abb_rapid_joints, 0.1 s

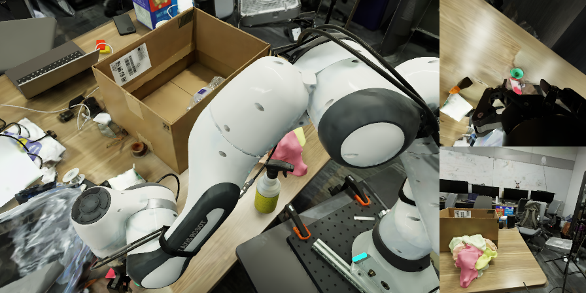R joints 51 37 17 -108 -15 141 25, 231 582 110, -4 -1 -100, -77 63 3, 84. Camera -71 504 952, 53 -27 -81, -44 -90 0
MoveAbsJ [51.0,36.5,17.1,-108.5,-14.7,140.8,25.2], vmax, fine, tool0;
g_MoveTo 84.0;

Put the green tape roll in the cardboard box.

MoveAbsJ [52.5,37.3,15.6,-107.1,-16.4,141.3,27.2], vmax, fine, tool0;
g_MoveTo 83.7;
